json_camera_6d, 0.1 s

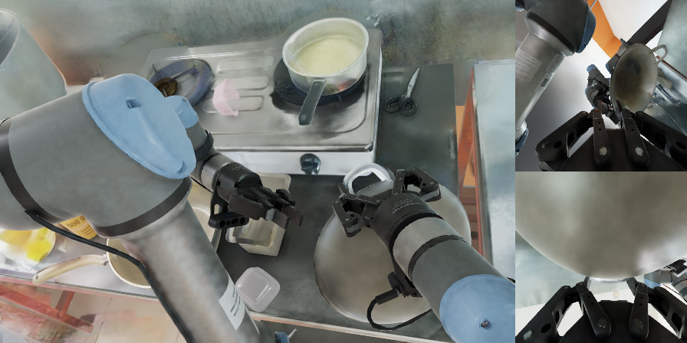R 168 12 652, -16 -42 89, -92 40 2, 72. L 54 80 695, 64 38 -67, 74 -4 68, 29. Camera 843, -27 -55 -79
{"right": {"position": [0.168, 0.012, 0.652], "rotation": [0.367, 0.816, 0.447, -0.917, 0.398, 0.025], "gripper": 0.072}, "left": {"position": [0.054, 0.080, 0.695], "rotation": [-0.228, 0.926, 0.301, 0.736, -0.039, 0.676], "gripper": 0.029}}

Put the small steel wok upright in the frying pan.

{"right": {"position": [0.168, 0.012, 0.651], "rotation": [0.365, 0.816, 0.448, -0.918, 0.397, 0.025], "gripper": 0.033}, "left": {"position": [0.089, 0.080, 0.671], "rotation": [-0.505, 0.715, 0.484, 0.705, 0.018, 0.709], "gripper": 0.029}}
